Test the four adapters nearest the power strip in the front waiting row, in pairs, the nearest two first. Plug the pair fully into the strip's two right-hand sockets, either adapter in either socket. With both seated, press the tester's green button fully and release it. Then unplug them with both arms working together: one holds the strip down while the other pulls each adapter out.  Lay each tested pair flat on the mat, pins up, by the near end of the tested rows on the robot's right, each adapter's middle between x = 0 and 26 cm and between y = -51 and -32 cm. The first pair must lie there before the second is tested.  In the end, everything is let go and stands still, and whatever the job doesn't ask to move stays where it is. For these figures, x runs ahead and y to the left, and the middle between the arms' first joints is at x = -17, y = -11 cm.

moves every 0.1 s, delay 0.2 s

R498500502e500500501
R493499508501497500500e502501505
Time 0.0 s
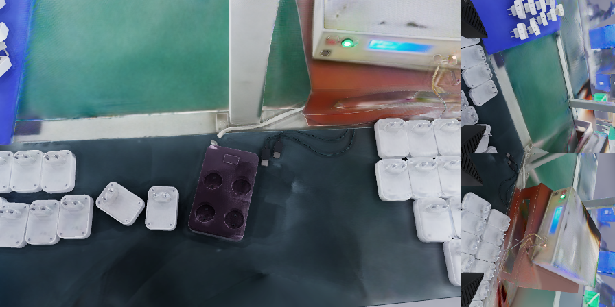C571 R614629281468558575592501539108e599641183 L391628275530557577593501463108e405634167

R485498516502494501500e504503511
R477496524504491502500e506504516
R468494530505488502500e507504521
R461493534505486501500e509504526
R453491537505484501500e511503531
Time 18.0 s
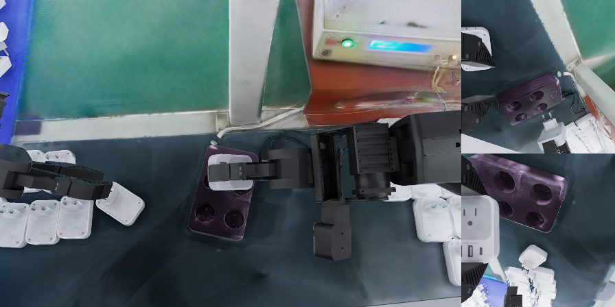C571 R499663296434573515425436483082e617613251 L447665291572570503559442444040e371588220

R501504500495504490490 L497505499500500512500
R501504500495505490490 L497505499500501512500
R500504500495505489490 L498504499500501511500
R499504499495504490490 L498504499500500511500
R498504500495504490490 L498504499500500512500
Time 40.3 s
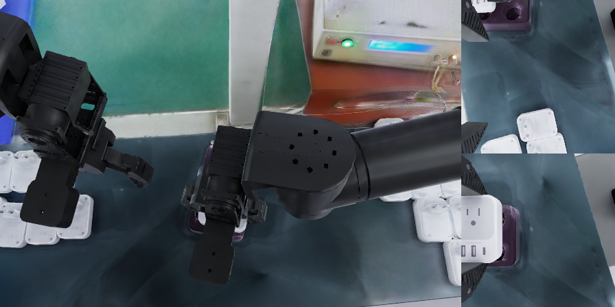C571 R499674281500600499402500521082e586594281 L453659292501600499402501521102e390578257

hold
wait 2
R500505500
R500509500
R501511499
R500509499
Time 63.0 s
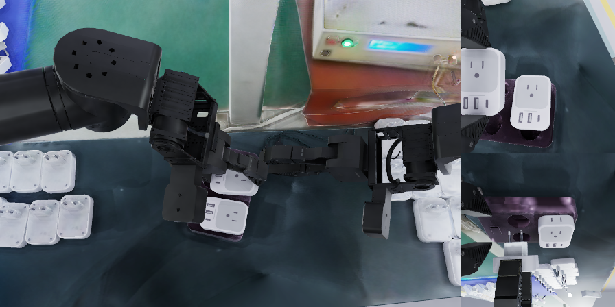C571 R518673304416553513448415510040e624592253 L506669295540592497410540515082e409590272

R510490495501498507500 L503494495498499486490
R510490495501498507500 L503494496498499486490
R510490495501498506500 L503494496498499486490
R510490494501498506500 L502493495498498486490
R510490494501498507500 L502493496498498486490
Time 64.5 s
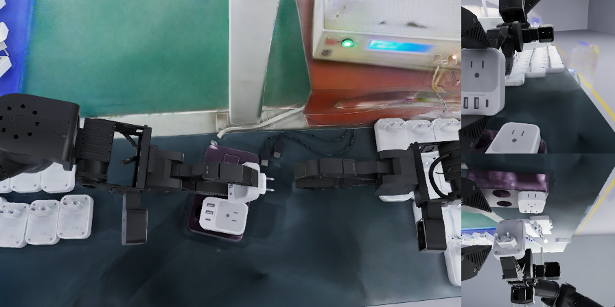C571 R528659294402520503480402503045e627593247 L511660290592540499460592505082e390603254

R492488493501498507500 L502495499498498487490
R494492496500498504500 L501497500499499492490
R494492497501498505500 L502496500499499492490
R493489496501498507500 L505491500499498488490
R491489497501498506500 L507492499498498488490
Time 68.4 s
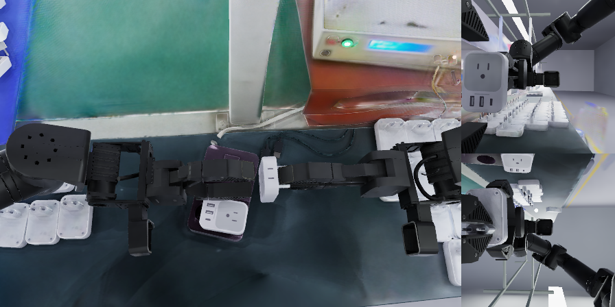C571 R521645289400501497499400500014e626594249 L516649289600500503500600500103e390611251

R512506507500501488490 L495505498501501508500
R511505507500501489490 L496503498501501508500
R510506506500500489490 L496505498501501508500
R511506506500500488490 L496504497501501508500
R511505507501500489490 L496505497500501509500
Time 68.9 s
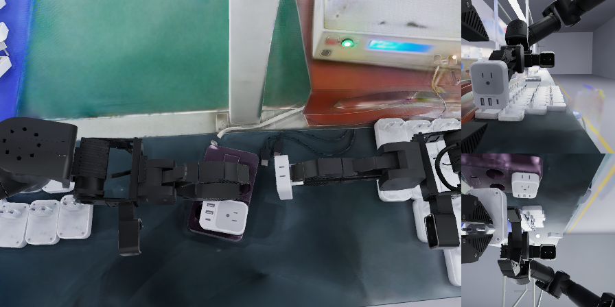C571 R527650292402521497479402500014e628590246 L513652288599513502487599501103e388607249

R511505507501500489490 L496504497501501508500
R511507506500501488490 L496505497501501508500
R511506506500501489490 L496505497501501508500
R510506505500500489490 L496504498501501508500
R510507506500500488490 L496505497501501509500
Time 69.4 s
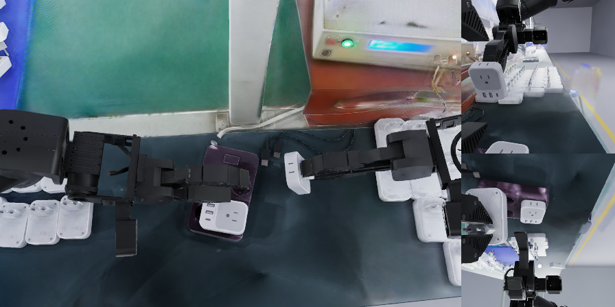C571 R532654295409542498458409499014e629586246 L511654287596528501472596503103e386604249

R510506506500500489490 L496505497501501509500
R510506505500500489490 L496504498501501508500
R510507505500500488490 L496505498501500508500
R509506505500500489490 L496505498501500508500
R509506504500500489490 L496505497501501508500
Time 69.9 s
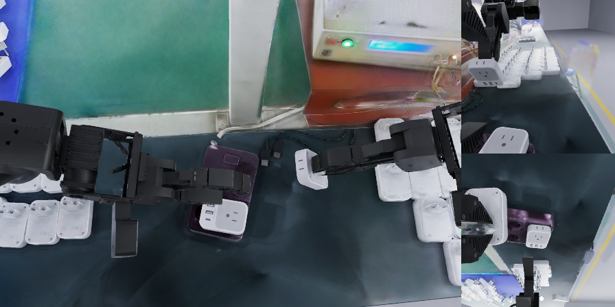C571 R538658298420559498441420499014e629584246 L509656285591541499459591504103e386601250

R509508504500500488490 L496505498501501509500
R508507504500500488490 L497504498501501509500
R508507505500500489490 L498504498501501508500
R509507505500499489490 L497505497501501508500
R509507505500500488490 L497505497501501508500
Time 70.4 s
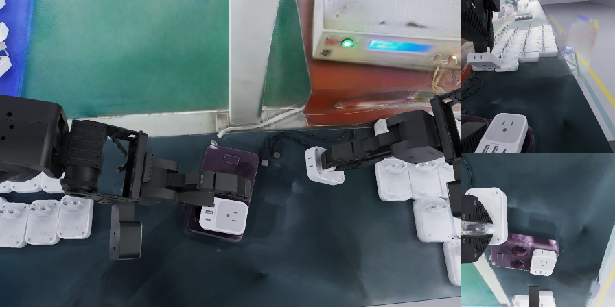C571 R544663301436577500423436499014e628582248 L507659284583556499444583506103e386599251

R509507506500500488490 L497504498501501508500
R509508504500500489490 L497505498501501508500
R509508505500500489490 L497505498501501508500
R508509504500500488490 L497505497500501509500
R507510504500500488490 L497505497501501509500
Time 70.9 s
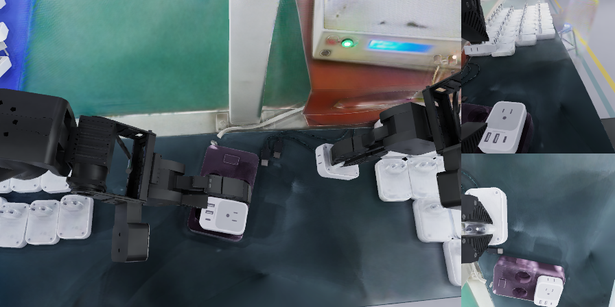C571 R549667304453588500412453499014e626580251 L505661283575566498434575507103e387597253

R506510502500499489490 L497505498501501508500
R506511502500499489490 L497505498501501508500
R505512502500500488490 L497506498501501508500
R503513501499500488490 L498506497501501508500
R502513500499500488490 L497506498501501509500
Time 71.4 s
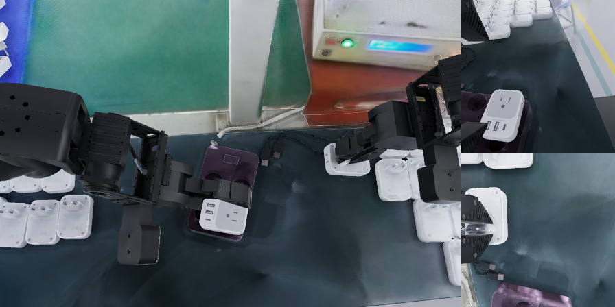C571 R554672307473596502404473499014e623578255 L503663282564577498423564509103e390595257

R501515499500500489490 L498506498500501509500
R499516497500499491490 L498506499501501508500
R500516497499499492490 L497507499501500508500
R500515498499499492490 L497506498501500508500
R500516498499500495490 L498507498501501510500
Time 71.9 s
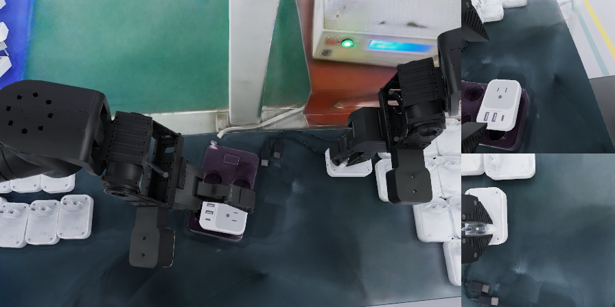C571 R555679308494600502400494500014e618578262 L502667281550587498414550511103e395594262

R499516498 L498507499501502511500
R502513499 L499506500501501508500
R501509499 L498507500501500510500
R501508499 L496510499501501515500
R500504499500500500533 L498509500501502516500
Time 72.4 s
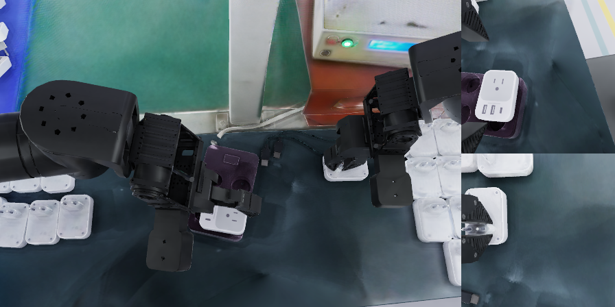C571 R555686307500600502400500500014e614580265 L501670280535594498407535513103e401592267

R501500499500500500533 L499508501502502516500
R501493500500500500529 L499506501502501512500
R500488500500500500513 L500504500501500507500
R499486500 L498504502500500505500
R500488499 L499504501500500504500
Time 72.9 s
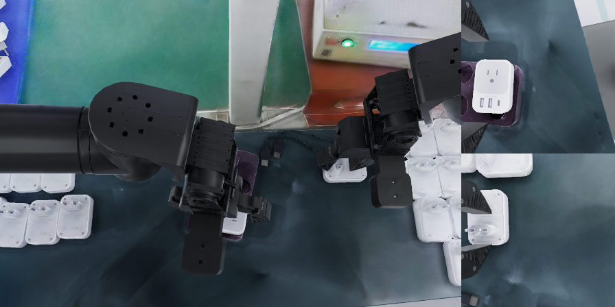C571 R556685307500600502400500500044e615580265 L500673280511599499402511516103e414591275

R500489499 L499503501500500503500
R500490499 L499503500500500503500
R500491500 L498503501501500504500
R500492499 L499503500501500503500
R500492499 L499502500500500502500
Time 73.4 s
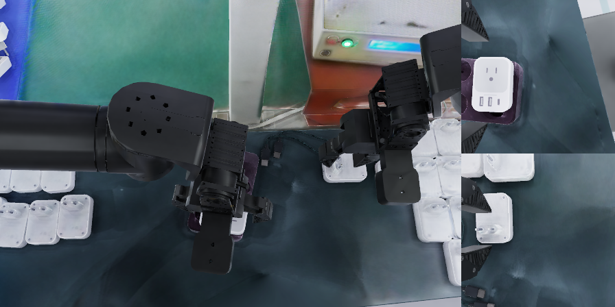C571 R555680307500600502400500500046e616577264 L500674280506600499402506516103e417591277

R500493499 L498502501500500503500
R500494500 L499502501
R500495499 L499502500
R500495499 L499502501500500502500
R500497499
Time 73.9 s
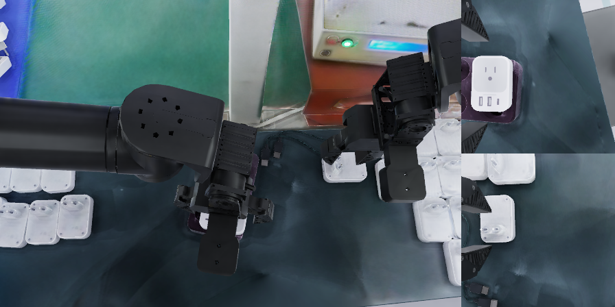C571 R555676308500600502400500500046e616576263 L500675280502600500401502517103e420590278

R500497499
R500497498 L499501500
R500497499
R500497499
R500497499 L500501499
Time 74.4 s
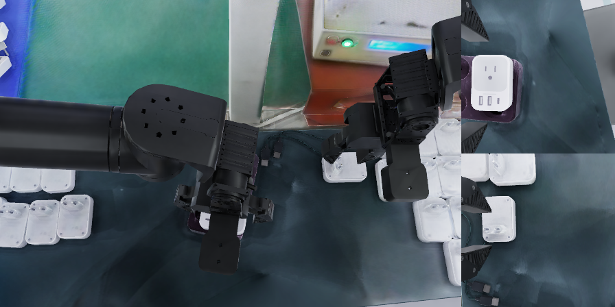C571 R555674307500600502400500500046e617575263 L499676280501600500401501517103e420591278

R500497499
R500497499 L500501500
R500497499
R500498499
R501498499 L500501500
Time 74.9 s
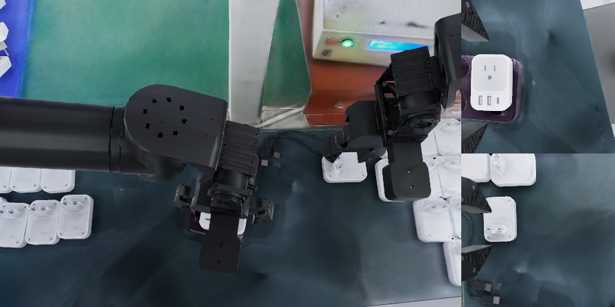C571 R555673307500600502400500500046e617575263 L499676280500600500401500517103e421591278

R501497499 L500502500
R500497499
R500497499
R500498499
hold
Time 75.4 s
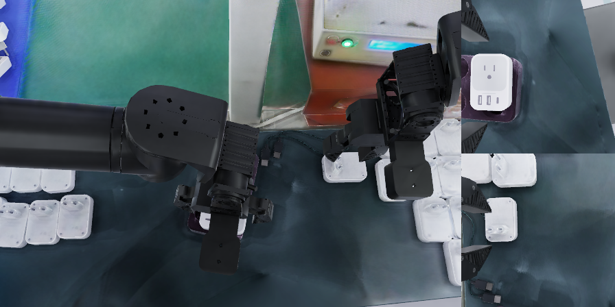C571 R555672308500600502400500500046e617575262 L499676280500600500401500517103e421591278

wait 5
R497501499e500501500
R490505499500501505500e501504499
R479511498500502510500e502507498
R473515498500504514500e503511498
R465516498501504517500e504514497
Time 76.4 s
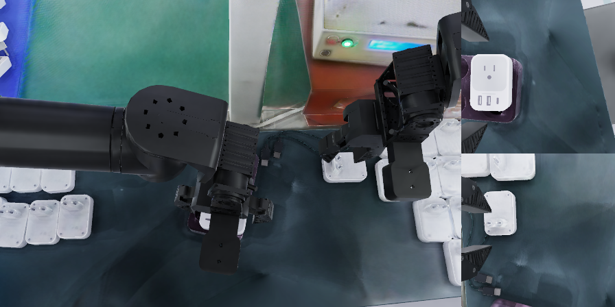C571 R552672307494600502400494500046e617576262 L499676280500600500401500517103e421591278

R462515499501505519500e504517496
R459513498501505522500e504518495
R460509500502506523500e505518494
R463505501502506522500e505517493
R467501502502506521500e504517493
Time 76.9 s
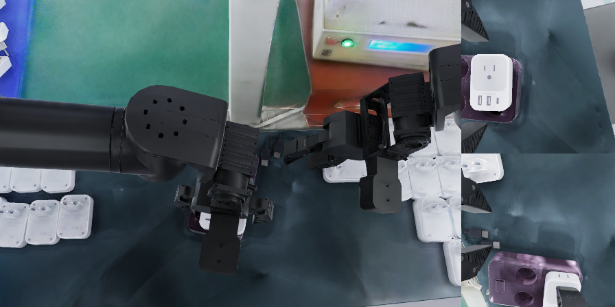C571 R534677307463593505407463507046e619582260 L499676280500600500401500517103e421591278

R472498502502506519500e504515493
R478496502503505517500e504513493
R483495502503504514500e503511494
R489497501502503511500e502508495
R494498500501501506500e501505497
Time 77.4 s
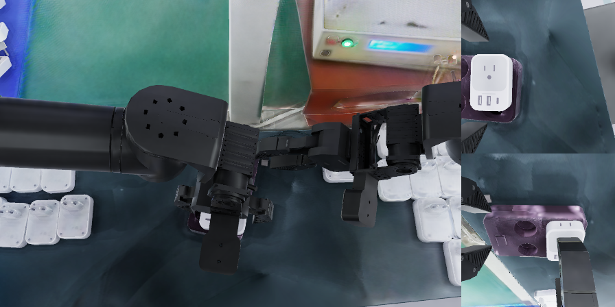C571 R517676308432572513429431513046e621589257 L499676280500600500401500517103e421591278

Re501502499
hold
R501502501
R501502501
hold
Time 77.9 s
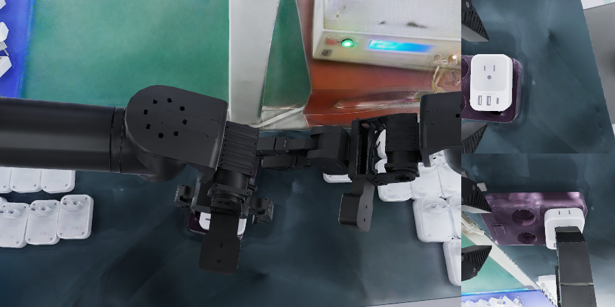C571 R513674308425564516437424514046e622591256 L499676280500600500401500517103e421591278

hold
hold
R497506500500500500460 L500505500
R495511501500501500460 L499509500
R494514501500501500463 L498511499
R494514500500501500482 L499511500
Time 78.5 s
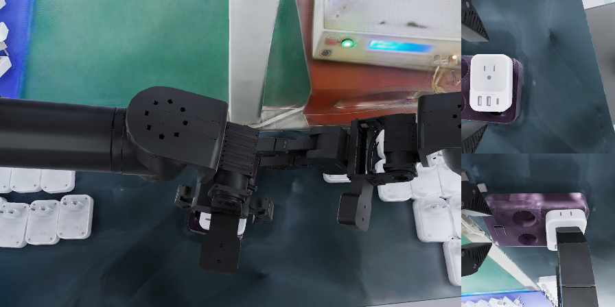C571 R513676308425564516437424514028e621592256 L499678281500600500401500517103e421591278

R496512500 L499511500
R498510500 L499510500
R500508501 L500509499
R500507501 L500509499
R500505500 L500507500500500500460
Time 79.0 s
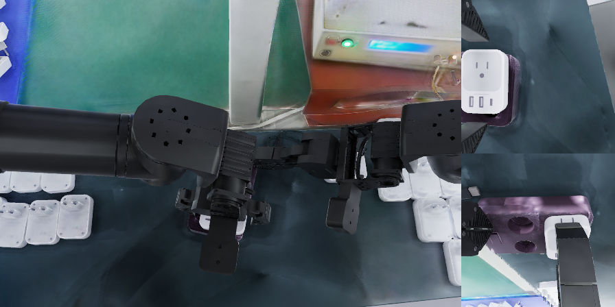C571 R511681309425564517437423514000e619594258 L499683281500600500401500517103e421594278

R500504500 L500504500500500500460
R501504500 L500501500500500500460
R501504499 L500500500500500500460
R501504499 L500500500500500500460
R502504499 L500500500500500500460
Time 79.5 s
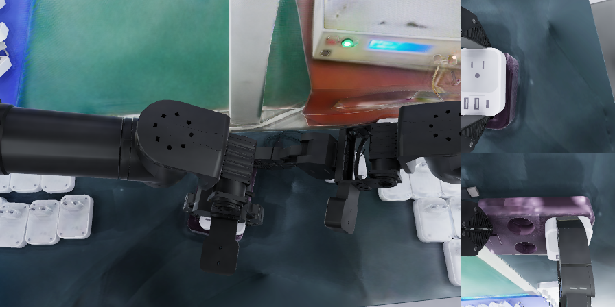C571 R510682309425564517438423514000e619595259 L499685280500600500401500517082e422595278

R502504499 L500498500
R501504499 L500495500
R501504499 L500489500
R502504499 L500484500
R502504499 L501482500
R502504499 L501488502
R502504499 L500488502
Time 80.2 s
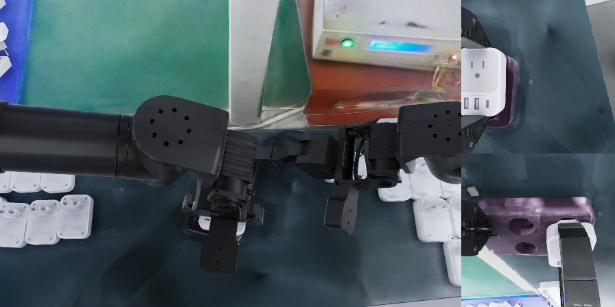C571 R510682309425564517438423514000e619595259 L499682280500600499401500517082e421593278

R503503499 L500485501
R503502499 L501483502
R505497498 L502485503501500497490
R508492497 L503487503500499494490
R508488497500499501500 L503489503499499490490
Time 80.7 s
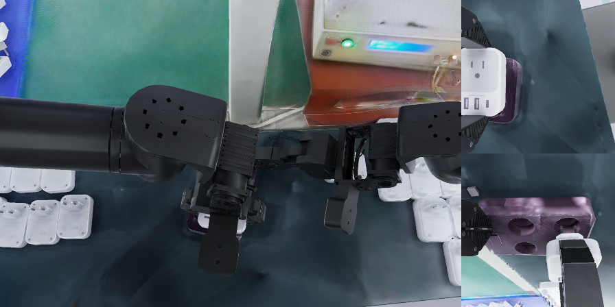C571 R510682309425564517438423514000e619595258 L499676280501600499401501517082e420591277

R506485498 L504491504499499487490
R508486498501499505500 L504493504499498486490
R508486496501498507500 L505494502499498486490
R511490496501498506540 L504494502499499486490
R510490496501498507540 L504494502499499486490
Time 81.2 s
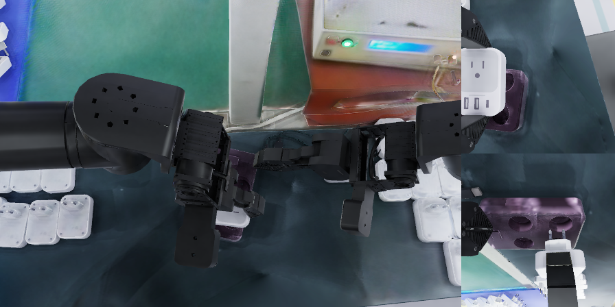C571 R513677307423562516440421513000e622593255 L501672282519598499403519515082e411591274

R510490496501499507540 L504494503498498486490
R511491495501499506521 L504493502498498487490
R510491494501498506509 L504494504499498487490
R510491495501498507500 L504494504499498486490
R510490496501498507500 L504494503498498486490
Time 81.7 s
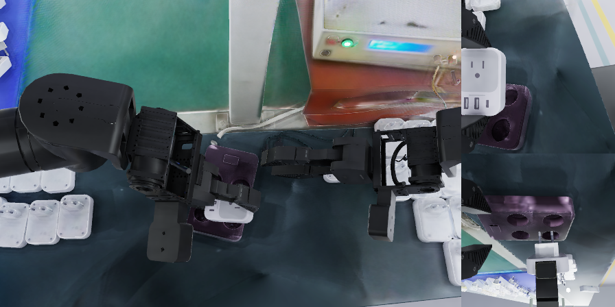C571 R519672303415551513450414509044e625592251 L504669283546589498412546512082e399594266

R511491496501498506500 L503494504498498487490
R510490496501498506500 L503494504499498487490
R510490495501498507500 L503494504499498486490
R510490495501498507500 L504494504499499486490
R511491495500499506500 L503495504499498487490
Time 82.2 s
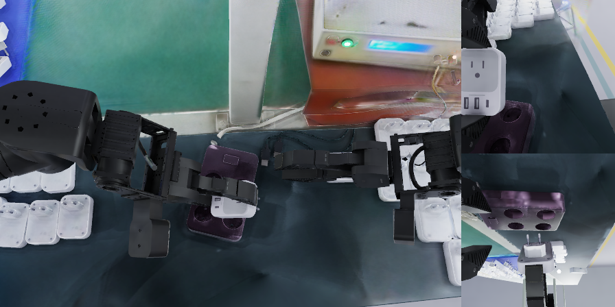C571 R523667300409539509461408506045e626592249 L507666284567574498426567509082e392597259

R510490495501499506500 L503495504498498487490
R509489494501498507500 L503495504498498486490
R506488494501498507500 L503494505498498486490
R504489494501498506500 L503495504498498487490
R501488493501498507500 L503495505499498487490
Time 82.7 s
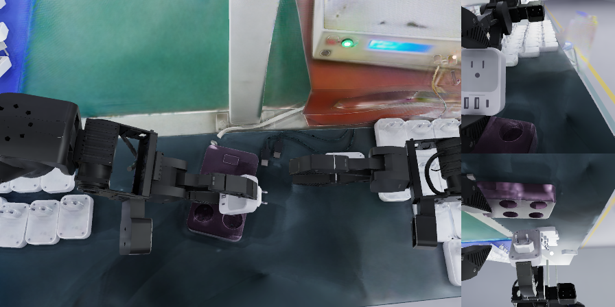C571 R528663297404528506473404504045e627593248 L509663286584554498446584506082e389601254

R499488493501498507500 L503495504499498487490
R496489493501498506500 L503495504498498487490
R494488493501498507500 L503494504498498486490
R493487493501497507500 L503495504498498486490
R492489493501497506500 L504495502498498487490
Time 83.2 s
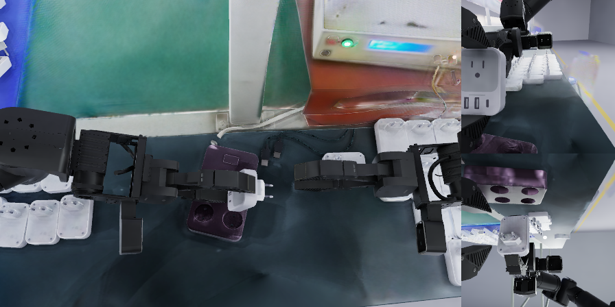C571 R528657293401516502484401502045e627593247 L511659287595531500469595503082e388605251

R494492496501499504500 L502497502499499493490
R494492497501499505500 L503496503500499492490
R493489497501498507500 L506491504500499488490
R491489498501498506500 L507492502498498489490
R490489500501498504500 L508490502499498491490
